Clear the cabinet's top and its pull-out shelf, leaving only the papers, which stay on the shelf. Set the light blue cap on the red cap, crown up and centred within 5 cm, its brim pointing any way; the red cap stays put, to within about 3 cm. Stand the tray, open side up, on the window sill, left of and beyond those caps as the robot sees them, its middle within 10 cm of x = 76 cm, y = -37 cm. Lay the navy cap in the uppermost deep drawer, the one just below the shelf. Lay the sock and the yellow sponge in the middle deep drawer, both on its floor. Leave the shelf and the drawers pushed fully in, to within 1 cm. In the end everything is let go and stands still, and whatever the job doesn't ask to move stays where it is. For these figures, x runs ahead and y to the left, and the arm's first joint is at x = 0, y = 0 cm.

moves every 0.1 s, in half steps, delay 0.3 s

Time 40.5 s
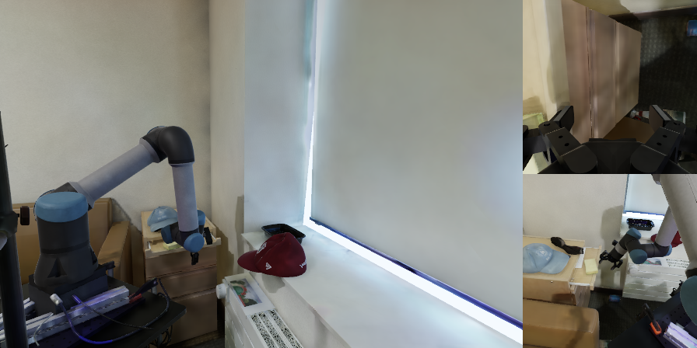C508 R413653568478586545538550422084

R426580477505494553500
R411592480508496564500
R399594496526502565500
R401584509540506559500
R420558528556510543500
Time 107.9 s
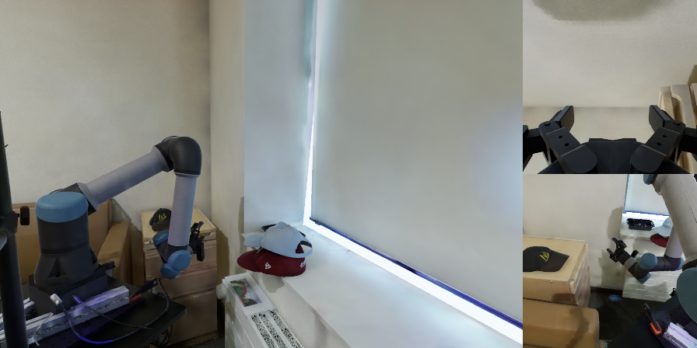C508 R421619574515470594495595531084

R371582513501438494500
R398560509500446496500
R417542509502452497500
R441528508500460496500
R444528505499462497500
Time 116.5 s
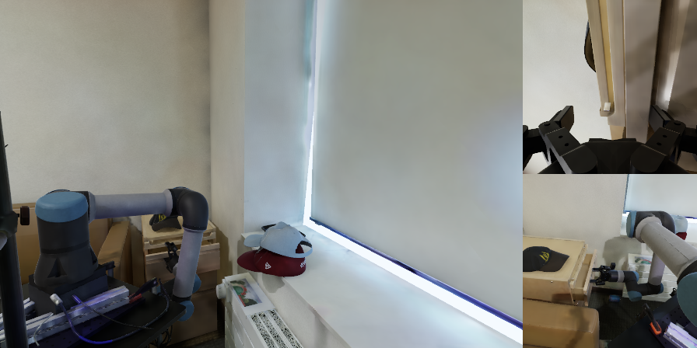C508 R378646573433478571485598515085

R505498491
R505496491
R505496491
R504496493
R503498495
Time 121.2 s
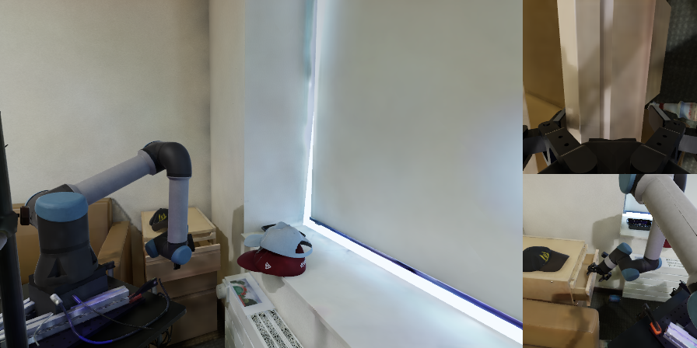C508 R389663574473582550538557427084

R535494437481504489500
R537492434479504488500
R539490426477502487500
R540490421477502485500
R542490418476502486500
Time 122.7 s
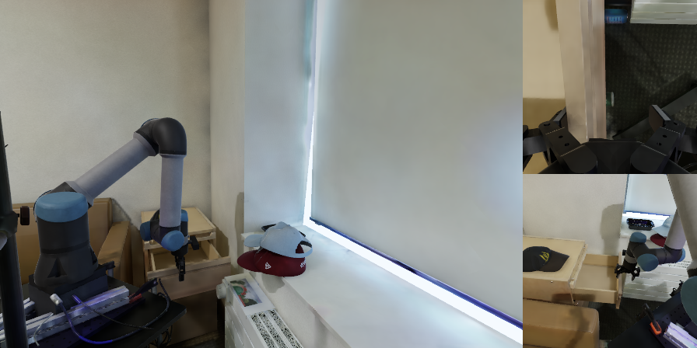C508 R410658530497600507543507410084

R504500497
R504500497
hold
hold
hold
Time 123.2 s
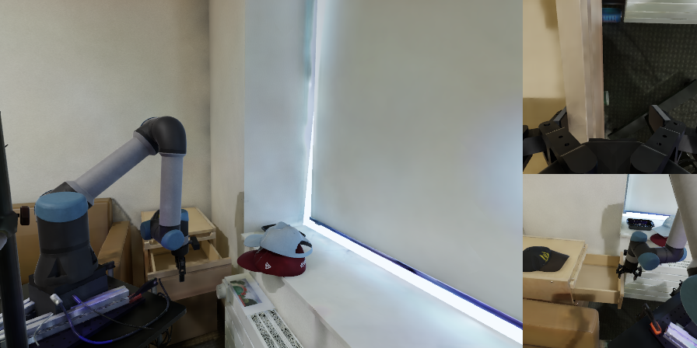C508 R411657528497600504543505410084

R498478503
R495456509
R491424520
R488412525504500500500
R467418564518504505500
R449436595529508509500
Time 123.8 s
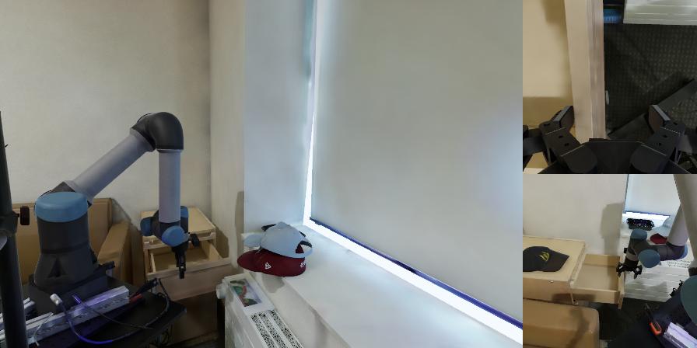C508 R411651529497600504543505410084

R428450632538512514500
R425450641541512514500
R420450650545512514500
R421450648545512514500
R420452647544512516500
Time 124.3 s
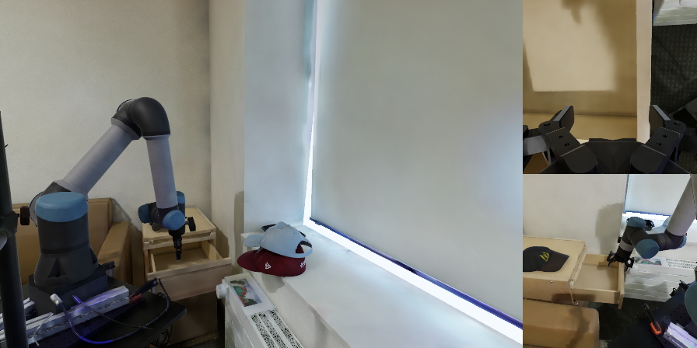C508 R402637547492597522537523410084

R420454646542512515500
R423456641541512514500
R426458635541512514500
R436464613533508514500
R443472594528506511500
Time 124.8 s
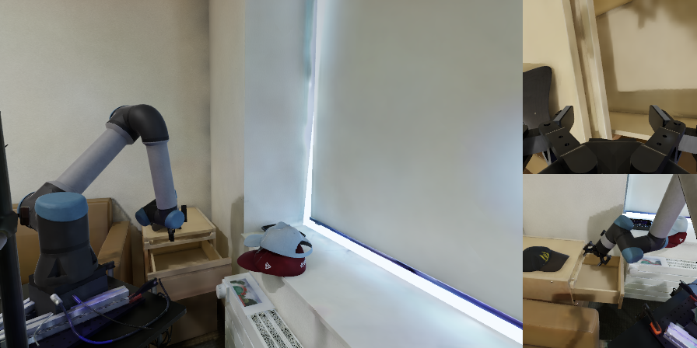C508 R383624583487580558522559423084

R460482563518504508500
R469488547513504505500
R483496522505502503500
R488500509
R493504501
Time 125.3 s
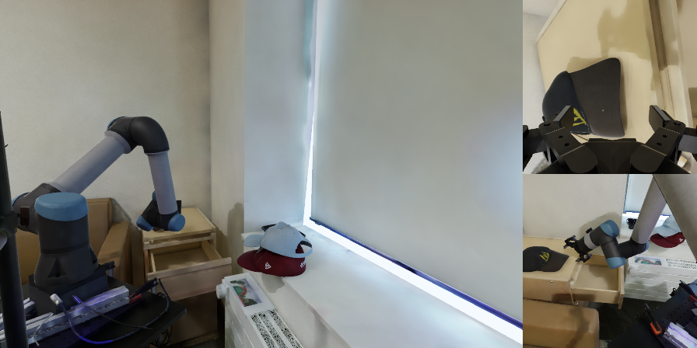C508 R373617603485566574513575436084

R494504499
R495504502
R496504500
R496502500
hold
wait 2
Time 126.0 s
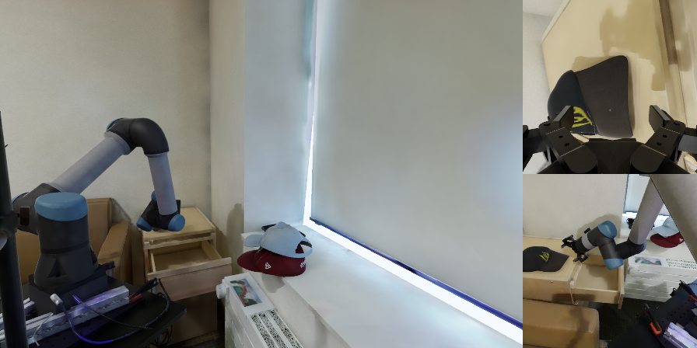C508 R372617604485565575513576436084

hold
R494504506512500502500
R490510513527502506500
R487516523535504508500
R488516530533504507500
R492514535521502503500
R492510535511502501500
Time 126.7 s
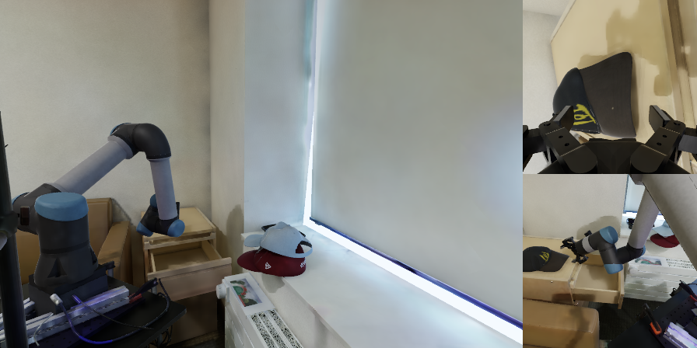C508 R370618606484554582510584447084

R496506532
R495504529
R496502528
R497502526
R499502518
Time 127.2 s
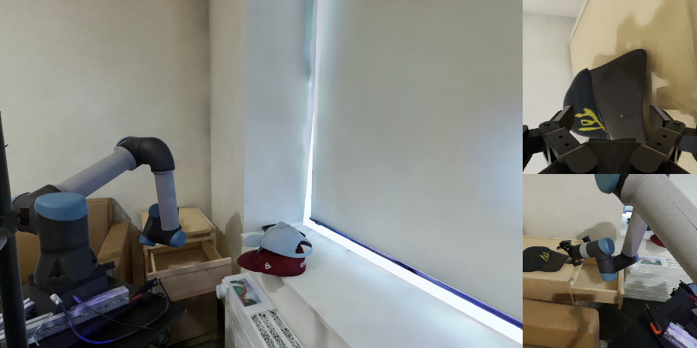C508 R368621614485546588508589455084

R501502507
hold
hold
R501498498502500501460
R501496498504500500460
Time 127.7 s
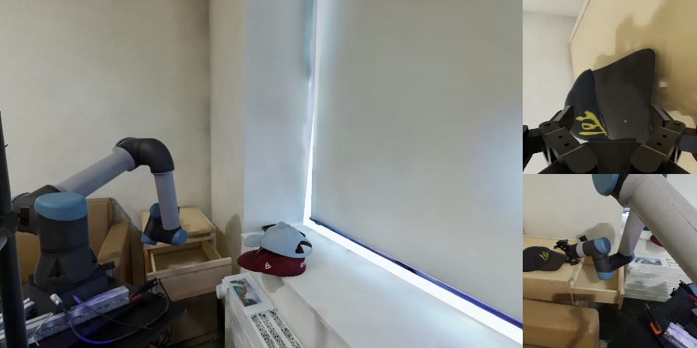C508 R368621617485546588508589455084

R502492497511500501460
R503490495512500502460
R507488492516500504460
R507486492517500503460
R507486492517500503466
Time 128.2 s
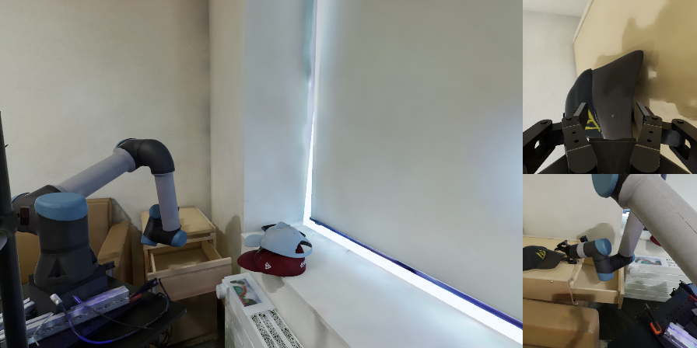C508 R367620616484541590507591460044

R507486492517500503482
R507488492517500503490
R507490492517502503492
R510474487511502501493
R514458483503502502494
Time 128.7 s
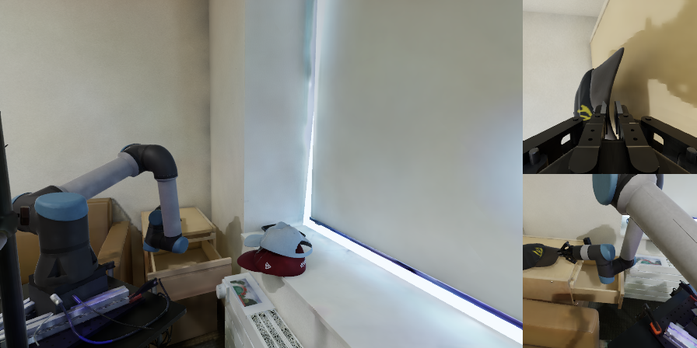C508 R368616615483528594505596472007

R521426471502500501494
R524404465
R526398462504500500496
R523406467
R518430476504500500496
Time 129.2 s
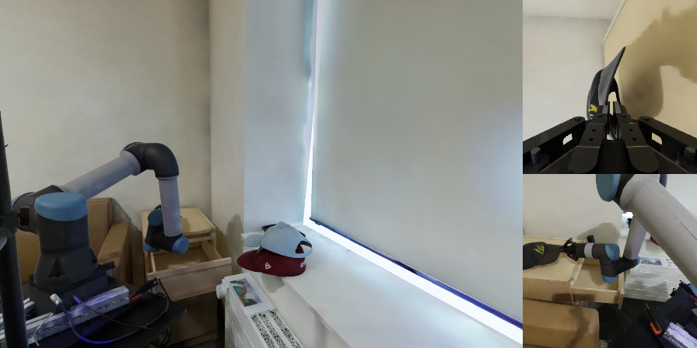C508 R370605609483524596504597477004

R514446483
R509472491
R506484497
R504494500
R504494500
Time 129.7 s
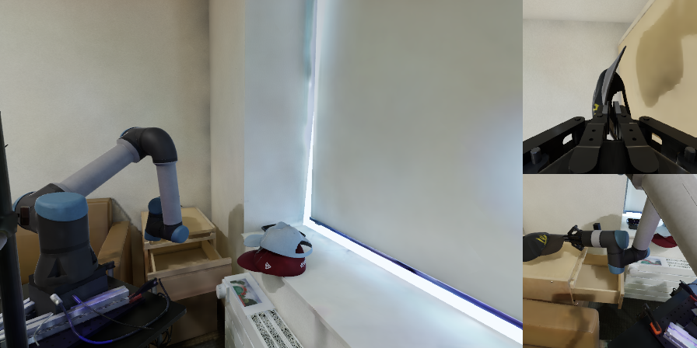C508 R373591604482522596503598478004

R504496500
hold
hold
hold
hold
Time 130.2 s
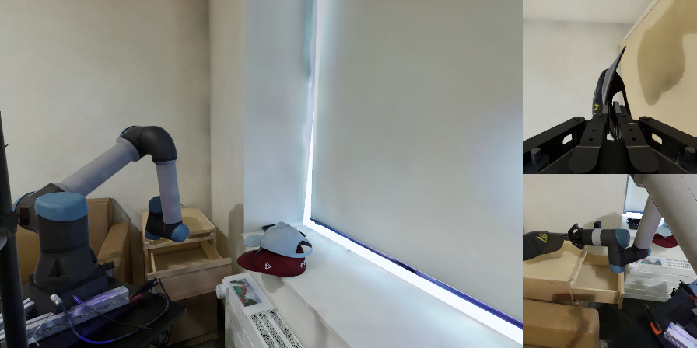C508 R373591604483521596503598479005

R511496481498508499495
R522494462497516501495
R544490422492530502495
R558486397489538503495
R570482374486546504495
R573482369486548504495
R576482364485550503495
R576482364485550503495
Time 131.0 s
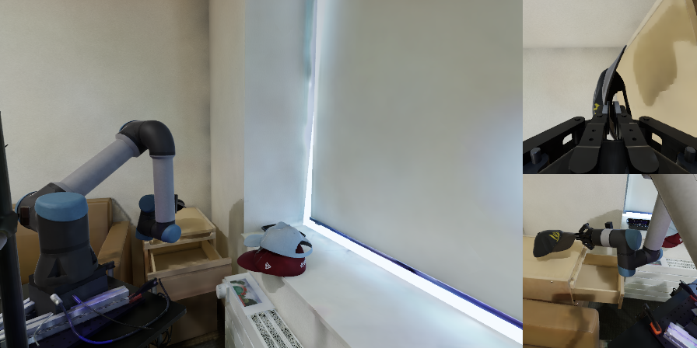C508 R383588586504528596497596473005

R574484367485550503495
R574486367486550504495
R568504391485546506495
R563520412485544506495
R550554464484536507495
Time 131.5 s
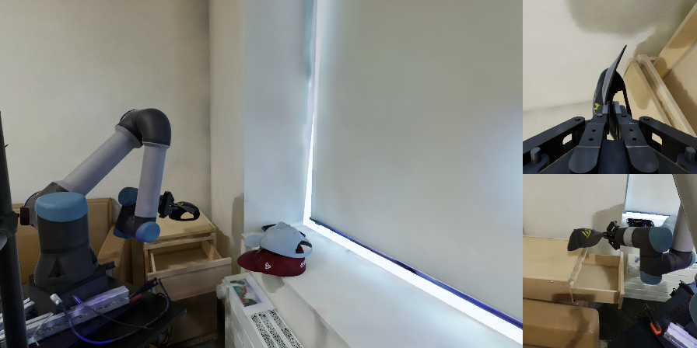C508 R400584556539539583482592465005

R540578497484530507495
R524600532486520508495
R515606534489516508495
R505604528494508506495
R502600517495504504495
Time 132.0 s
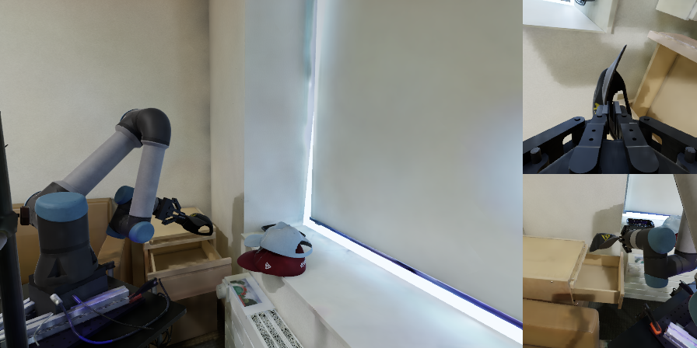C508 R412596548558550564467587462005

R494592510
R491588511
R488578514503500499495
R488572516
R485560519504498497495
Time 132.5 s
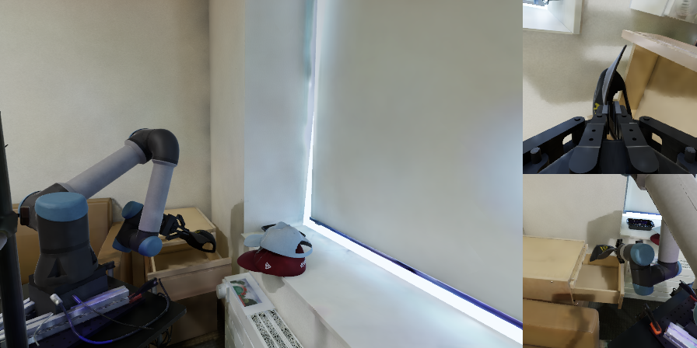C508 R412617552559554560464584460005

R484556521502496497495
R482550520
R482548520503496499495
R482546520503496499495
R482548520504496497495
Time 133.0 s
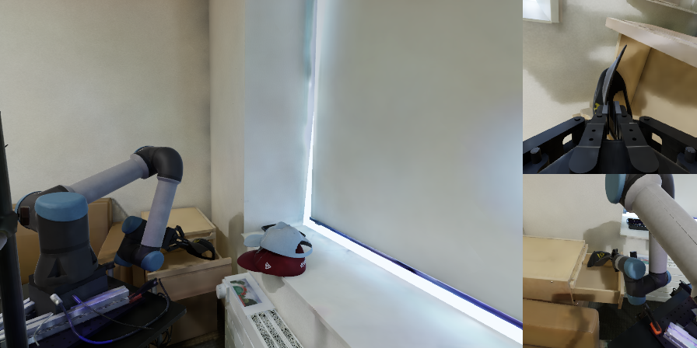C508 R410631557559551563466586462005

R484544516
R485540515503498499495
R491524509
R494514503
R495506497
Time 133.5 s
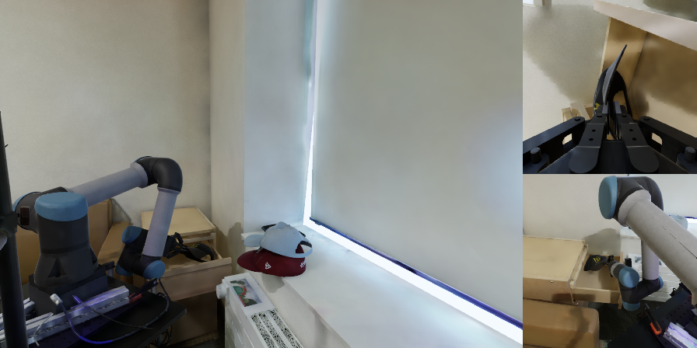C508 R407639561558548565468588464005

R495506497
R497504498
hold
hold
R498502499497500501540
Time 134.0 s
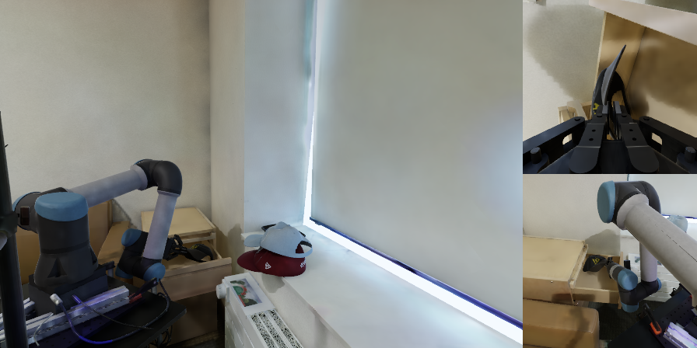C508 R407641562558548566468588464005

R499500502495500504540
R500506500492500507540
R500510500491500509540
R501526498488500509540
R502534501487500511540
R506544506486500513531
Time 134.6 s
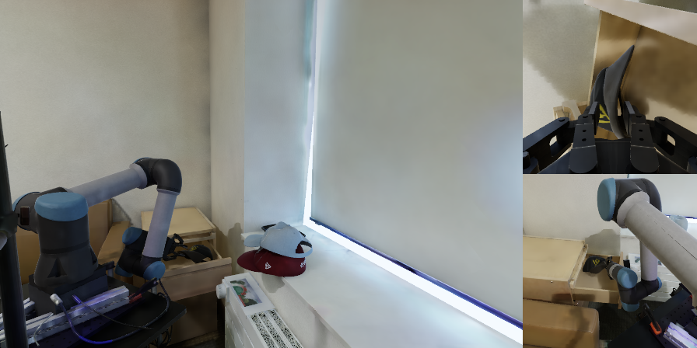C508 R406643562556553563465585460041

R509544509486502513519
R508548511489502512506
R507550513489502512500
R502548508490500510500
R500546504490500510500
